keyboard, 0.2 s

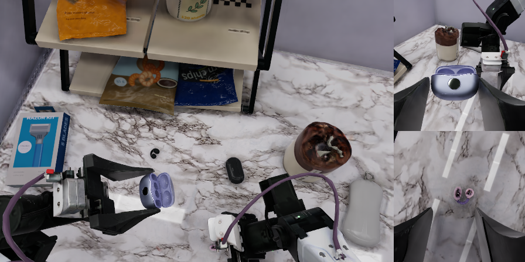R 67 745 41, -76 63 -13, -11 7 99, 58. L -82 549 120, 96 -16 21, 21 -2 -98, 63. Camera 777, 0 92 39, 100 0 0

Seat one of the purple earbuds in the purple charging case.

L> x41
